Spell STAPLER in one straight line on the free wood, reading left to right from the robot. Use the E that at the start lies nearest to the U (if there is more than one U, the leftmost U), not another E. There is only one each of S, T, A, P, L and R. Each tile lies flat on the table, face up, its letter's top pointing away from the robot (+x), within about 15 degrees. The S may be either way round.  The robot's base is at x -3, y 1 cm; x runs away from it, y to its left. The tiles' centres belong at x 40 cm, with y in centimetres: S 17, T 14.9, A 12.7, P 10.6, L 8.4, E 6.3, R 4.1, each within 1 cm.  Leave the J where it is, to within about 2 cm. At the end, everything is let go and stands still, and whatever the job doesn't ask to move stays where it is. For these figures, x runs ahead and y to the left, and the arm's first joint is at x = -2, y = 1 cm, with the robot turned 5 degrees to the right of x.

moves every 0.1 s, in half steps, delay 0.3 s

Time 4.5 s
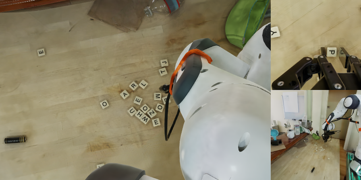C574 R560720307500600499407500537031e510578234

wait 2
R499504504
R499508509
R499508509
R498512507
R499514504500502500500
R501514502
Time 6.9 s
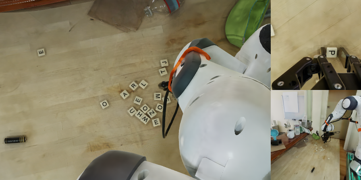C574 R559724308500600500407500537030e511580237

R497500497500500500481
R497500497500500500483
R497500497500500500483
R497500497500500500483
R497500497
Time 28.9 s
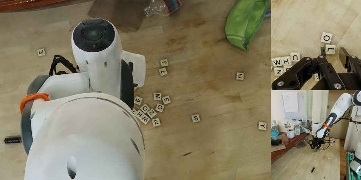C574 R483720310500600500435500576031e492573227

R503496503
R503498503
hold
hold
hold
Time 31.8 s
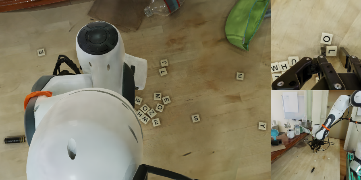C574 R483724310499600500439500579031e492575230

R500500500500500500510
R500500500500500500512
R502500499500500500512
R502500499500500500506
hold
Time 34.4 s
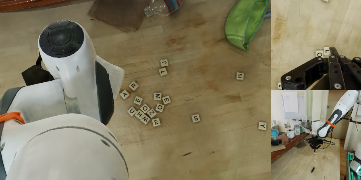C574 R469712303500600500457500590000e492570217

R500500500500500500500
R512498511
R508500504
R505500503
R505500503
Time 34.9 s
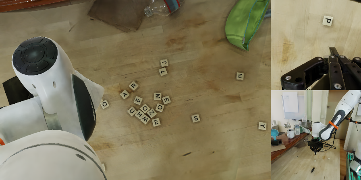C574 R462713297500600499462501593000e491569215

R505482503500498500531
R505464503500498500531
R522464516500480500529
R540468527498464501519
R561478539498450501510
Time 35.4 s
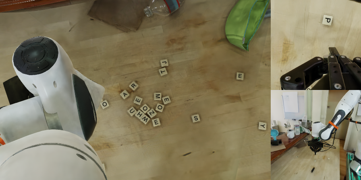C574 R462712298500600500462500592016e491569215

R574490547497444499500
R569514543496442499500
R555532535496444499500
R538540526496454499500
R521544520496456499500
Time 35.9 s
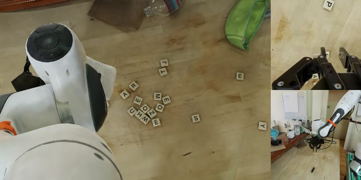C574 R471709305500600502440499580031e492569216

R510542518498458501500
R506538517499460503500
R504528513501470502500
R504516513501438504500
R501506510501406504500
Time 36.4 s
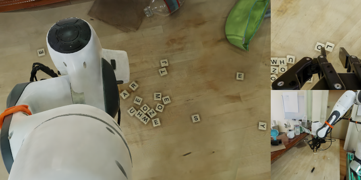C574 R475716307501600499421502562031e492571222

R501500510499378504500
R501498508499364503500
R501500508501358502500
R502500508501356502500
R502506508501396502500
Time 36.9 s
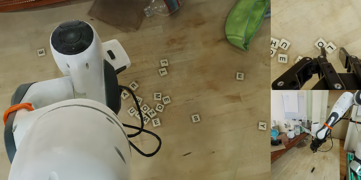C574 R476718307501600499401501512031e491572224

R502512508501438502500
R502518508501468502500
R501522508503482501500
R501522508503488501500
R501518508503492501500
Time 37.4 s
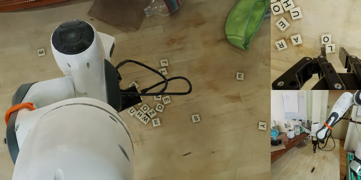C574 R476719307501600499411500454031e492573225

R502512508503494501500
R502506508
R502502508
R502500508
R502500508
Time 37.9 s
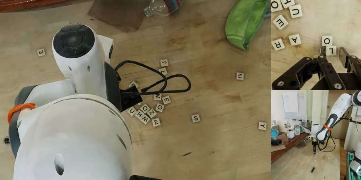C574 R475722307501600499412500453031e491574227

R502500506
R501502504
hold
hold
hold
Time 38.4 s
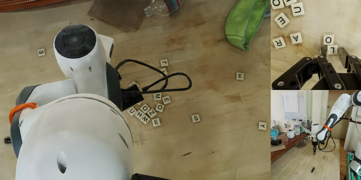C574 R476722308500600500413500451031e492574228

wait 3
R498502501499498498500
R496506501
R496508501498496501500
R496510501
R496510501
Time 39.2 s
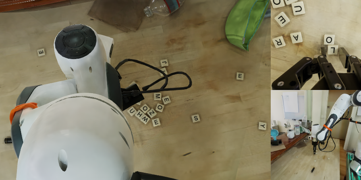C574 R476722308500600500414500450031e492574228

R496508501
R496504501
hold
hold
hold
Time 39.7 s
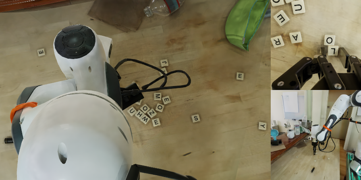C574 R475724308500600500414500449031e491575229

R499500498500500500469
R499500496500500500469
R499500496500500500471
R499500496500500500481
R499500496500500500483
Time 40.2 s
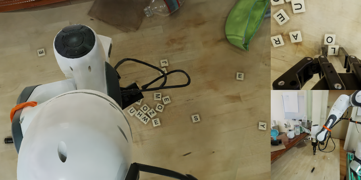C574 R475724309500600500414500448018e491575230

R499500496500500500483
R499500496500500500483
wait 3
R495500497
R491498497
R484498495
R479498494
R477498493
R481498494
R484498490500506500490
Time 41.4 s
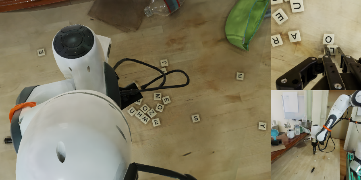C574 R474724308500600500415500448017e491575229

R484498488500510500490
R483498487500512500490
R486498488500510500490
R488498489500510500490
R493498490499508498490
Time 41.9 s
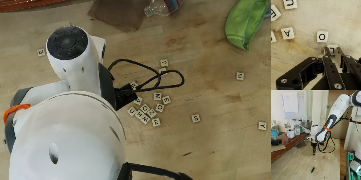C574 R471724308500600500415500448017e490575229

R494498489499508498490
R497498490499506498490
R497498490
R499496490
R499498492
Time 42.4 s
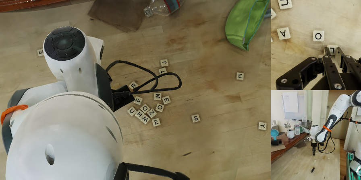C574 R470724307500600500414499450017e490575229

R502498493
R504498499
R506498500
R505498503
R505498503
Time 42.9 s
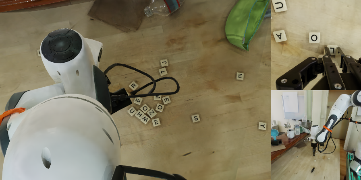C574 R469724306500600499412499452017e490574229

R505496503
R505496503
R505496503
R505498503
R503498503
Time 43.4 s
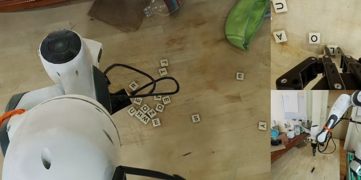C574 R470724306500600499413500451017e490574228

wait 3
R491494490500508500490
R482492483500516500490
R468490466500526500490
R456490455500528500490
R456492455500524500490
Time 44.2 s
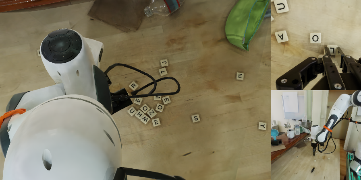C574 R470723306500600500411500454017e490574228

R459494459500522500490
R467496464500520500490
R471500469500518500490
R475500474500514500490
R477500480501510502490
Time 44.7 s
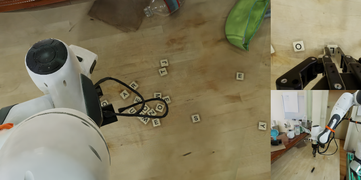C574 R463722299501600499405500469017e489572224

R477502482503508501490
R477504482503508501490
R476506485503508501490
R477506488503506501490
R480508492
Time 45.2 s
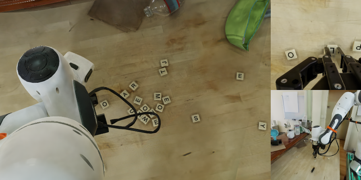C574 R461722296501600499403501475017e488572223

R484506495
R484506497
R485506499
R485504501
R485504501
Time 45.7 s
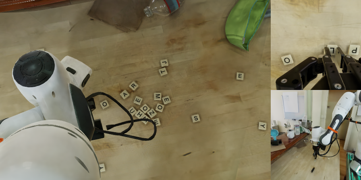C574 R460723294501600498403501477017e488572222

R485504501
R487504500
R491504499
R496504501
hold
hold
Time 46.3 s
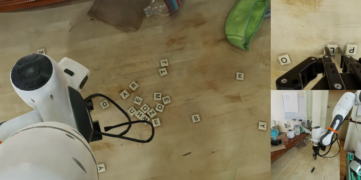C574 R459723294501600500403501477017e488572222

hold
hold
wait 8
R501498502500500500514
R501498502500500500510
R501500502500500500510
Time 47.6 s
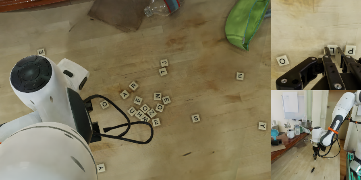C574 R458723294501600500403500477017e487572222

hold
hold
hold
hold
hold
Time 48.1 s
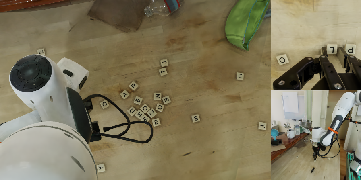C574 R458723295500600500403500477027e488572222

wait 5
R500484500
R500468500
R501444497500510500500
R502424493498520501500
R531420498498528501500
R556426503498532501500
R562444503498528501500
R575464503496526499500
R579480504496524499500
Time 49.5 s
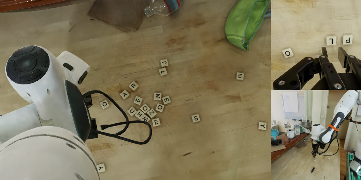C574 R461715298500600501401500487027e490570218

R584488506496524501500
R564490502496518501500
R564490504496518501500
R568490509496516501500
R578490515496518501500
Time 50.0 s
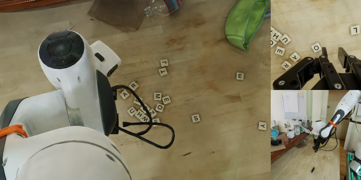C574 R476711302501600502400501503027e494569215

R563490511496514501500
R563498513494514502500
R566508514494514502500
R571514517494516502500
R559514514494512502500
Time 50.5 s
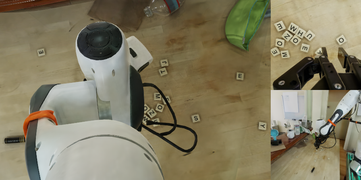C574 R490710305501600502401501515027e496569216

R542524512495512504500
R524532509497512503500
R514536506497512503500
R511536507499512503500
R507528508499510503500
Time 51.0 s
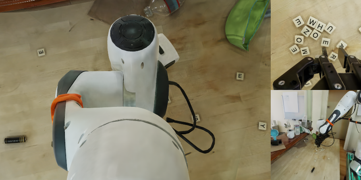C574 R501713308501600500403501526027e498570220

R502522508501512502500
R498520507501516502500
R496520506501518502500
R495520504501520502500
R495518504503514501500
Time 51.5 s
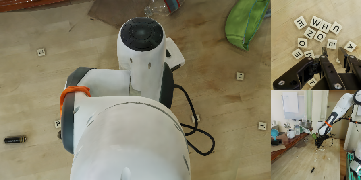C574 R503719308501600499405501532027e497572225

R495516504503510501500
R494512502
R494506500
R494504500
R492500501
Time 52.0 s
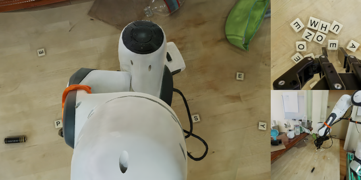C574 R503722309500600499408501539027e497573227

R492500501
R492500501
R494500500
R493500498
R493500498
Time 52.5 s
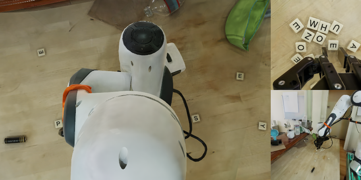C574 R503722309500600500408500540027e497573228

R495500497
R497502497
hold
hold
hold
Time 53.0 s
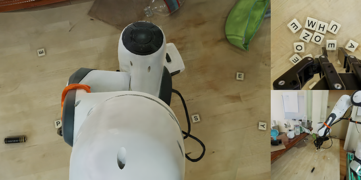C574 R503722309500600500409500540027e497574228

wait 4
R497502499
R497506499
R497508499
R497510499
R497508499
R496508501
R496506501
R496504501
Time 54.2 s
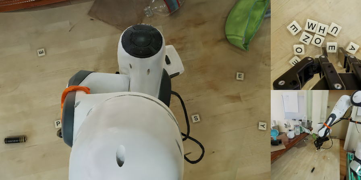C574 R502723308500600500409500541027e497574228

hold
hold
R498500501500498500473
R498500501500498500473
R500500500500498500475
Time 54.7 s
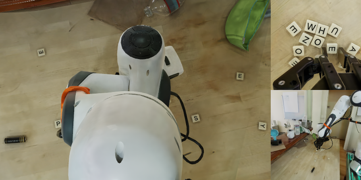C574 R502724308500600500409500541027e497574229

R500500500498498501483
R500500500498498501483
R500500500498498501483
R500492500
R500484500
R500474500498514501490
R502462499498530501490
R477462487498544501490
R452462476497550499490
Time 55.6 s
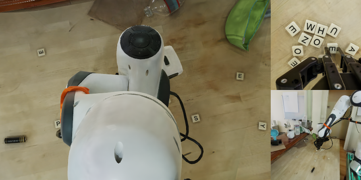C574 R502724309500600500409500541017e496574228

R427470463497550499490
R414476450496550499490
R434482452496538499490
R436482451497538499490
R436482451497540499490
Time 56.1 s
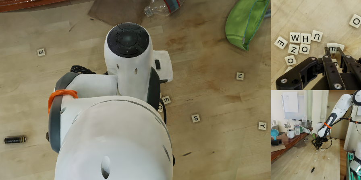C574 R493721307499600501424499565017e495572225

R447482458499534498490
R440484458499536498490
R441486460499536498490
R446486463499534498490
R452488467501536497490
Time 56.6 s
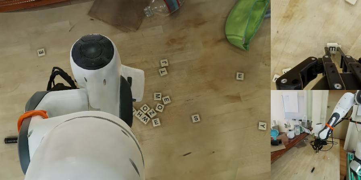C574 R479720301499600499440500580017e492571222

R461490471501536497490
R469490476501534497490
R479490481501524497490
R490496489503530497490
R498502492503534497490
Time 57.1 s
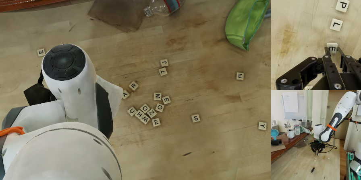C574 R469721296499600498458501591017e490571220

R502504493503532497490
R502508493501522497490
R500512494501512497490
R499512496501506497490
R497512497
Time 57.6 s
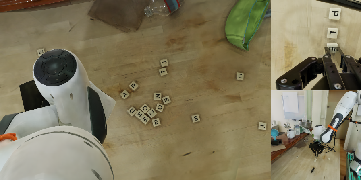C574 R467721295499600499474501597017e490571220

R497512497
R497508499
hold
hold
hold
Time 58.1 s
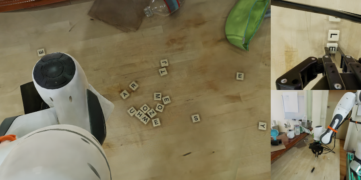C574 R466723294500600499476501597017e489571221

R496498499
R491498499
R489498497
R486498496
R489498497
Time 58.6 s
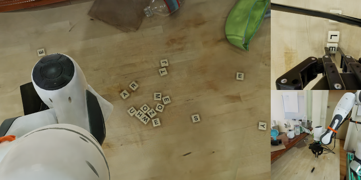C574 R466724294500600499477501597017e488571221

R491498499
R494498500
R496498499
hold
hold
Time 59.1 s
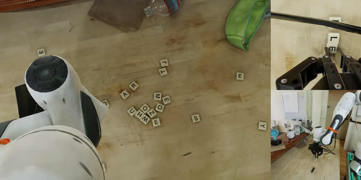C574 R463724294500600499477501597017e488571221

hold
hold
hold
R503498501500500500523
R501498502500500500523
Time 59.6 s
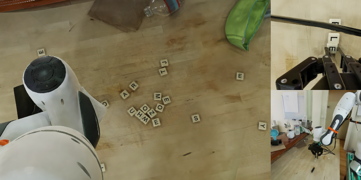C574 R463724294500600499477501597017e488571221

R501498502500500500523
R501498502500500500515
R501498502500500500506
hold
hold
